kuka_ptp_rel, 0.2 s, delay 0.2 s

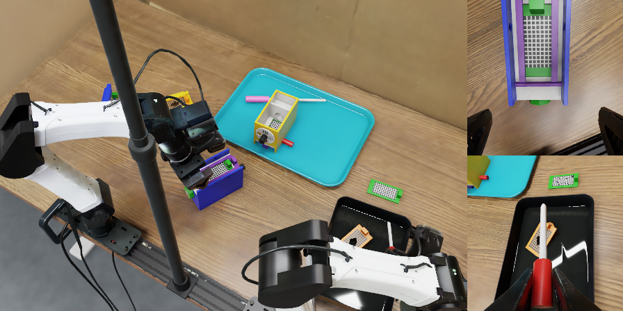R joints -61 77 55 -71 -47 -71, 206 -371 182, 63 36 -69, 24 -93 -27, 15. L joints -40 71 54 -60 -3 -15, 190 99 150, 21 -12 -97, -44 -90 1, 89. Camera -259 -285 1067, 48 29 -83, 51 -86 -1

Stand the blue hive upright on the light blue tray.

R: GRIP(0.0)
L: PTP_REL {A1 0.11, A2 0.71, A3 -0.76, A4 0.99, A5 0.00, A6 0.84}
L: GRIP(89.4)
